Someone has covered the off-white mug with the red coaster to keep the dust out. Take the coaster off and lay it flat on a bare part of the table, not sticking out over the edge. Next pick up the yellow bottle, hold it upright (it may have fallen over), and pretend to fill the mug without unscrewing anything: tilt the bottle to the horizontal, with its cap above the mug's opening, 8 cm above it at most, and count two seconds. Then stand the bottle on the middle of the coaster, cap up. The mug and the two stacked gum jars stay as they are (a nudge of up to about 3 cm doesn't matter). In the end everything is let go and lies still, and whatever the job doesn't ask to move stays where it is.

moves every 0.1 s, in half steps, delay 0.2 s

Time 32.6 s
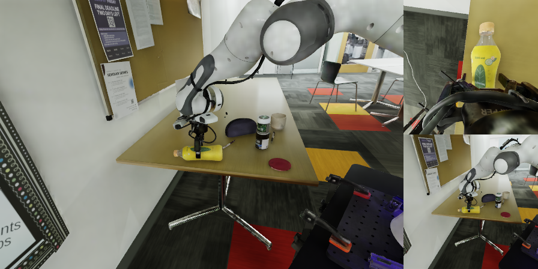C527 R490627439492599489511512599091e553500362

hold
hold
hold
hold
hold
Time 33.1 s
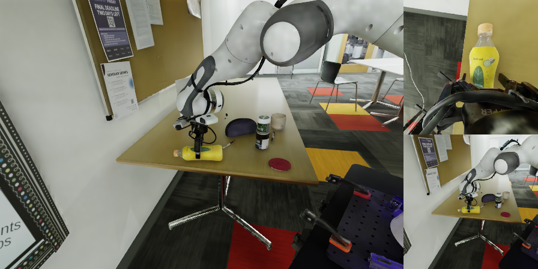C527 R490627440491599489510512599091e553500363

hold
R502500499499500498460
R501500498499500498460
R501500498499500498460
R501500498499500498460
R501500498499500498460
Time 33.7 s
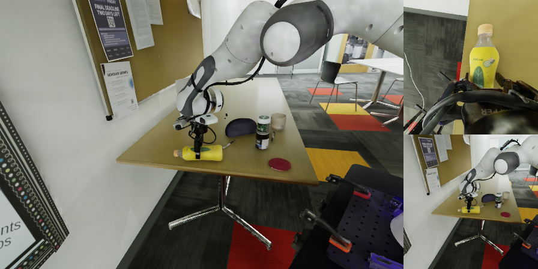C527 R490627440491599489510512599069e553500363

R503500497499500498460
R503500497499500498460
R503500497499500498460
R503500497499500498460
hold
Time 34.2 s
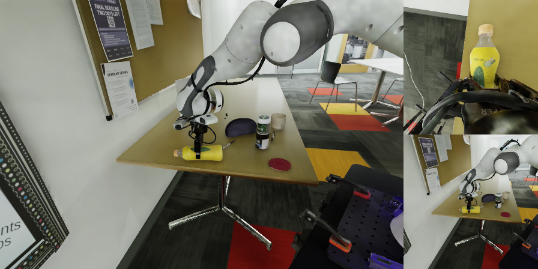C527 R490627440491599489510512599060e554500363

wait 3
R504484499
R504468499
R512430507500500506490
R520390513499500513490
R540370524500498529490
R560366529499496542490
R573380530498496554490
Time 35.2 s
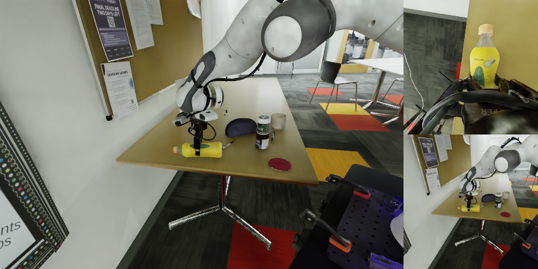C527 R490619442488599491509510599060e557495363

R576396527500498558490
R572408521502498560490
R566412519504498559490
R559414519505498557490
R556414522505498557490
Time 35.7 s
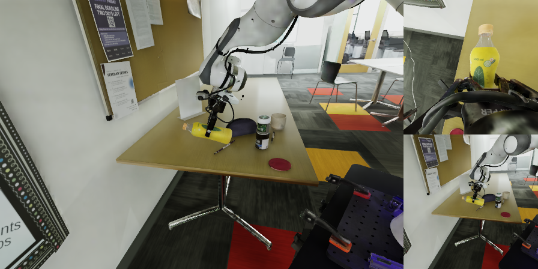C527 R503603452457589488503515599060e572480369

R556414524505498557490
R556412522505496557490
R556412524505496557490
R555412526505498557490
R553412527505498557490
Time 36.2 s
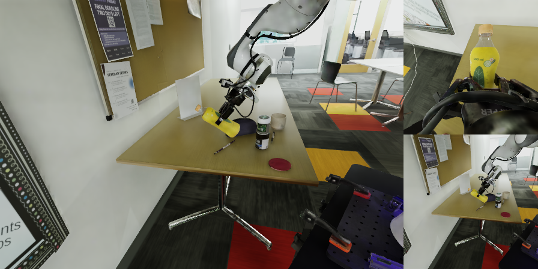C527 R515590460427568488495513599060e590475375

R552414529505498557490
R551414536505500557490
R550416544504500559490
R549420551504500559490
R551426556504500559490
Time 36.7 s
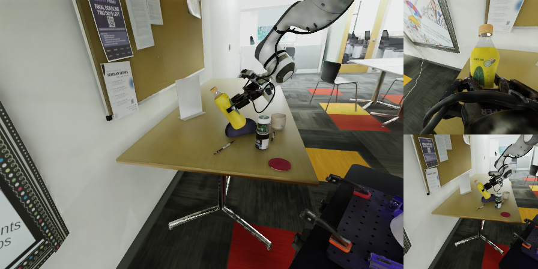C527 R525577464411543486489510599060e603476380

R552428560506502559490
R551428563506502559490
R548430561505502555490
R546434560504502551490
R533446553503502541490
